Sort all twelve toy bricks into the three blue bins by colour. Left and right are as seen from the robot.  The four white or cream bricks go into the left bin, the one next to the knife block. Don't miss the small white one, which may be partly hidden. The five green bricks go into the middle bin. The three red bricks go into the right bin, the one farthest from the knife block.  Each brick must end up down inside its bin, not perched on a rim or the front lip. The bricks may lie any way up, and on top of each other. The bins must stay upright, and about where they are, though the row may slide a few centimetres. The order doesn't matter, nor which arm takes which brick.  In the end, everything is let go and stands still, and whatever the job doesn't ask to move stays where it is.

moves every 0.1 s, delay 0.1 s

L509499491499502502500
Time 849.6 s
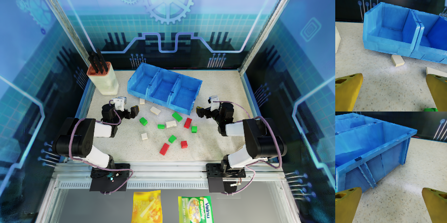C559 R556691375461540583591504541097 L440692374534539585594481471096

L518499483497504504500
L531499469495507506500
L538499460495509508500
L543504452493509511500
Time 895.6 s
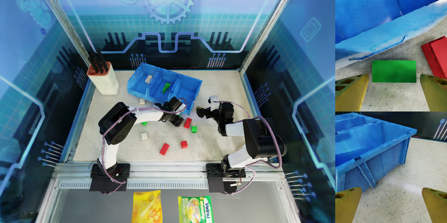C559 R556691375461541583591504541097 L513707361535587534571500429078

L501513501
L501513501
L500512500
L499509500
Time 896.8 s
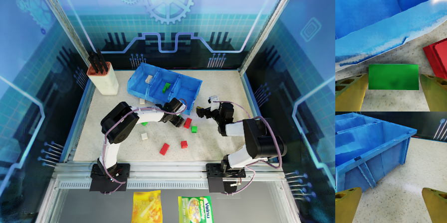C559 R556691375461541583591504541097 L513710361535587534570499429078

hold
hold
L500500499500500501480
L500500499500500501480
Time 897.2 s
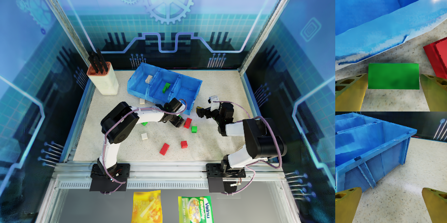C559 R556691375461541583591504541097 L513710361535587534570499429069

L499500500500500501489
L499500500500500501495
L499500500500500501495
L499500500500500501495
L499500500500500501460
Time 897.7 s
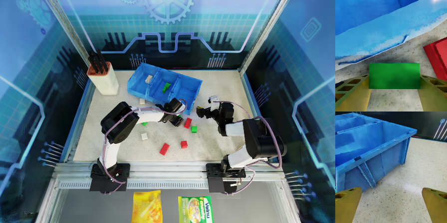C559 R556691375461541583591504541097 L513710361535587534570499429063

hold
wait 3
L497492498
L495484495
L491470490
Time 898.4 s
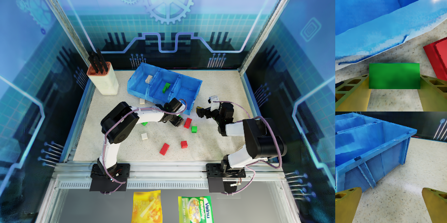C559 R556691375461541583591504541097 L513710361535587534570499429063

L487455485
L487450483
L489452483503500497490
L491469485502500498490
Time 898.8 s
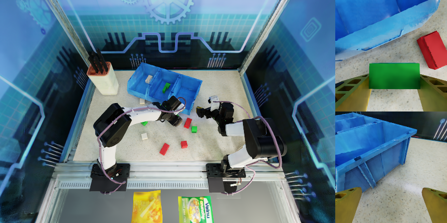C559 R556691375461541583591504541097 L510701357533588533570500429063

L493483488
L495491493
L497490496
L499488498503499497490
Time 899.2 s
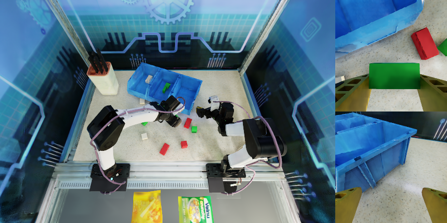C559 R556691375461541583591504541097 L508698354532589531569500428063

L500487499503499497490
L500487500503499496490
L502485501504499496490
L502486501504499496490
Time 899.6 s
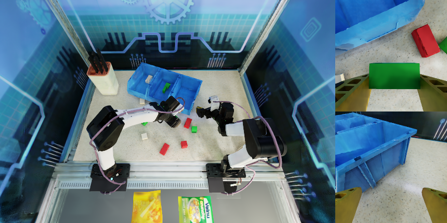C559 R556691375461541583591504541097 L507698353532589531569500428063

L503490503503499497490
L503495503502498498490
L502499504
L502499503
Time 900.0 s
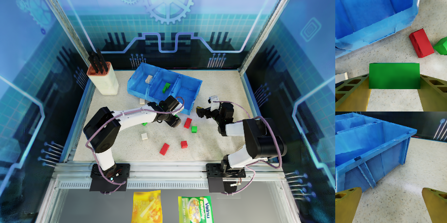C559 R556691375461541583591504541097 L507695353534588533570500429063

L501500502
hold
hold
hold
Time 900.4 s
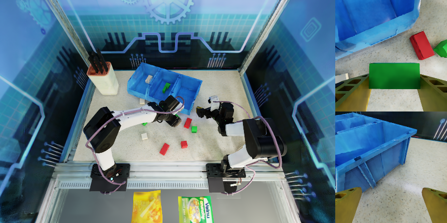C559 R556691375461541583591504541097 L508694354535587534571500429063

hold
L497502493
L495503486
L491508477
L491510474
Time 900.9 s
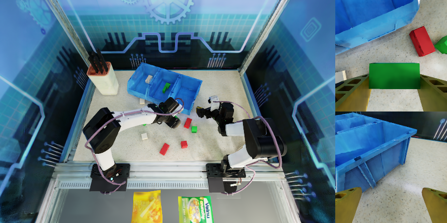C559 R556691375461541583591504541097 L506697349533588533570500429063

L494516481
L497521489
L500521497502499497490
L502519501502499498490
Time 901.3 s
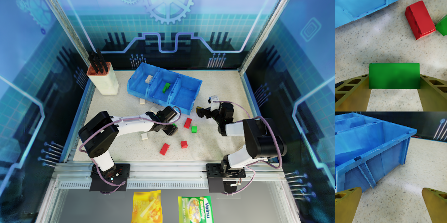C559 R556691375461541583591504541097 L503704343533588533570500429063

L504516503
L504517503
L501518501
L499517499
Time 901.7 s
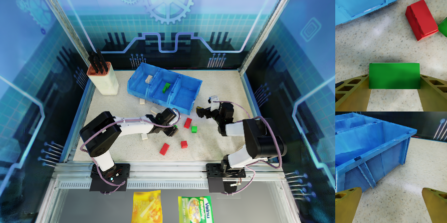C559 R556691375461541583591504541097 L504706343536587535570500429063

L499514499
L499513499
L498513499
L497513498498500502490
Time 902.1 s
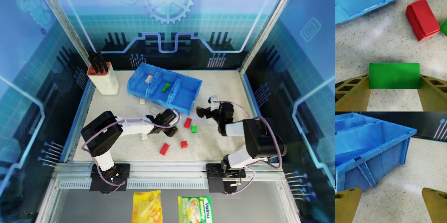C559 R556691375461541583591504541097 L504706344536586536570500429063

L497513498498500502490
L497513498498500503490
L497510498498500502490
L498506499
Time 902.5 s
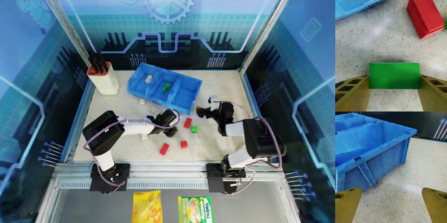C559 R556691375461541583591504541097 L504709343535587534570500429063

hold
hold
hold
L500501500500500500515
L500500500500500500515
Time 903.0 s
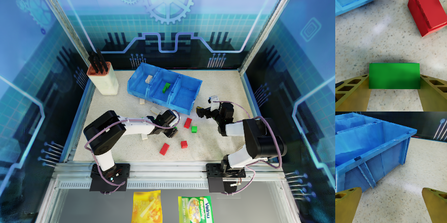C559 R556691375461541583591504541097 L504709343535587534570500429063

L500500500500500500513
hold
hold
hold
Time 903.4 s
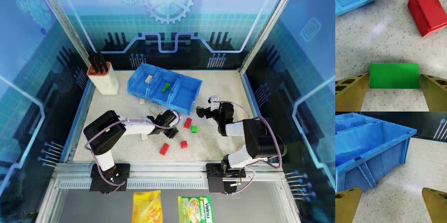C559 R556691375461541583591504541097 L504709343535587534570500429076

R505496495498503500500 L500497500
R511492490495505499500 L500494500
R520487482491509498500 L500489500
R527485476488512498500 L500484499
R535490470484515498500 L500478500499493500500
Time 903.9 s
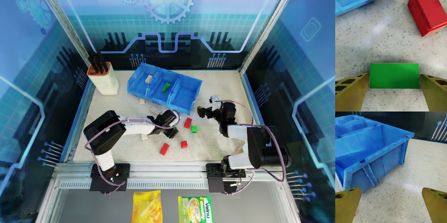C559 R557686372463542583592504539097 L504709343534587534570500429076

R539495466481516498500 L501471501499485500500
R540495464479517498489 L504463503500473499500
R539493463479517498489 L505459504500465498500
R539493461479516499478 L501459504500458498494
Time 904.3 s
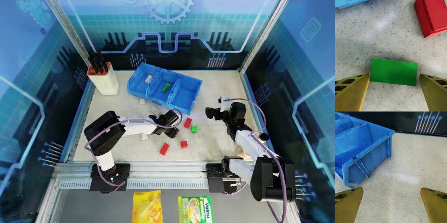C559 R570678363479553582597505522087 L505705342527589537582499443076

R538494459478516499484 L495463504499455499494
R537494457478515499482 L492468502498453501489
R535493456479514498490 L489474500497452503492
R531493458480513498494 L490485496496452505489
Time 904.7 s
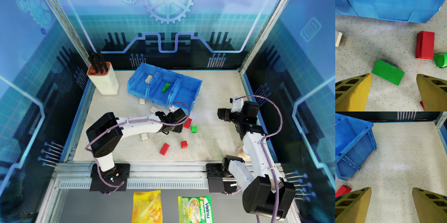C559 R581674355491564577600507506064 L508696344516588544597494476066

R528493460480513497500 L489491493495452506493
R521495465481512497500 L488500492495452507495
R518496470481513497500 L485506493496452507500
R513500476484511498500 L481510494496452507500
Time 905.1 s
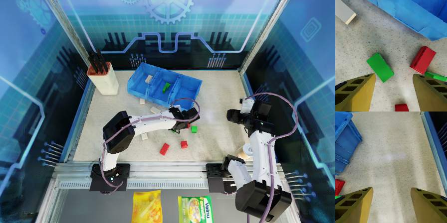C559 R591669346504575566599504490061 L512695343496591541596493527056

R510502480486510499500 L478509494496452508500
R506504484490508500500 L478504494497460507500
R504502488493506500500 L478500494497468507500
R504501492495504500500 L478497492497480507500
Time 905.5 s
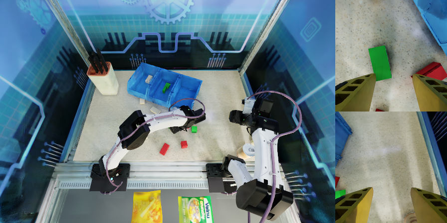C559 R593670342509581558599501483061 L512700343480592533578495562056

R503499494496503500500 L481496494497488507500
R502498496497503500500 L482496495497494507500
R502497496498502500500 L484495496497496506500
R502498497 L486495497497498506500
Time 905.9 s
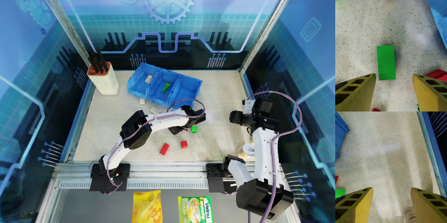C559 R593670342510582557598501482061 L511701342477592531573495569056

R501500497 L486495497497498507500
L486495497497498507500
L487495497497499506500
L488497497497499505500
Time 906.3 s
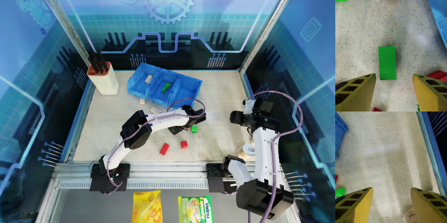C559 R593670341510583555598501481061 L510700342475592530572496569056

L490498497498500504500
L494498498
L498499498
hold
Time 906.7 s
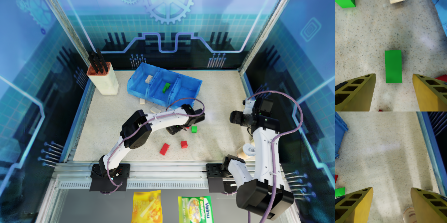C559 R593670341510583555598501481061 L507699342471592528571501570056

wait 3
L500505501
L499512502500499500500
L497522504500498500500
L494533506500497500500
L494535506500497500500
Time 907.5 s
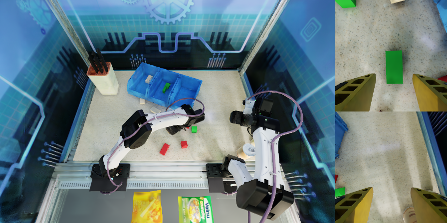C559 R593670341510583555598501481061 L506701342471591528571501570056

L496531506501497499500
L501520505501498498500
L502514504502498498500
L501511503
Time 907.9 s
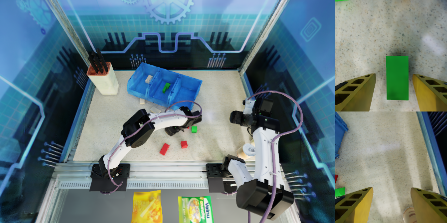C559 R593670341510583555598501481061 L505707343470591527570502572056

L500511503
L499511502
L499511502
L498509502
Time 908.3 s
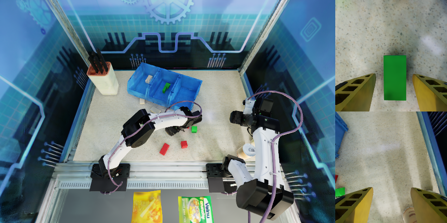C559 R593670341510583555598501481061 L505709343470591527569501572056

L499505502
L500501501
L500500501
hold
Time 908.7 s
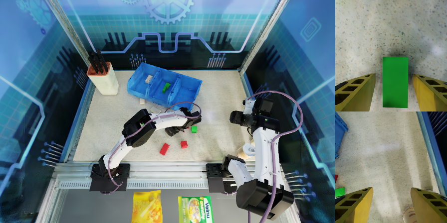C559 R593670341510583555598501481061 L505710343470592527569500573056

hold
hold
hold
L499499500500501500470
L499499500500501500470
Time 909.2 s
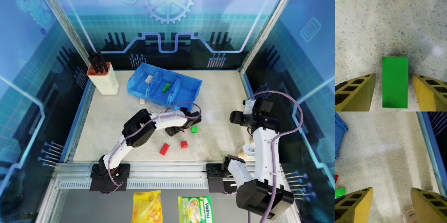C559 R593670341510583555598501481061 L505710343470592527569501573048

L500499500500501500485
L501498501500500500495
L501498501500500500495
L501498501500500500495
L501498501500501500470
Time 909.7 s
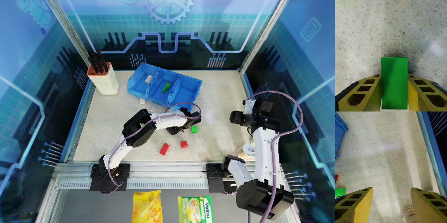C559 R593670341510583555598501481061 L505711343470591527569501573031

L501498500
L501498500
L501498501
L501498501
L500492495
L499485489
L498473478500505500490
L497462468500509500490
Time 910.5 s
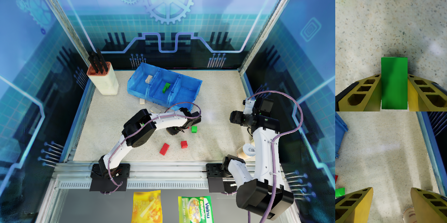C559 R593670341510583555598501481061 L504710343469591527569502573031

L496455468500511499490
L495455473499513499490
L492467484499511500490
L490479490498509502490
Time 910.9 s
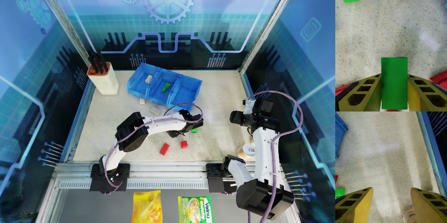C559 R593670341510583555598501481061 L505698336475592531576499565031

L491488492498506502490
L493491493499504502490
L494491494499503501490
L495491494
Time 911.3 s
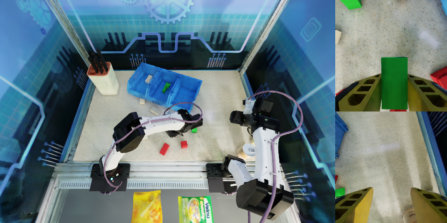C559 R593670341510583555598501481061 L504698335475592531578501562031

L495491494
L495491494
L496491495
L498493497
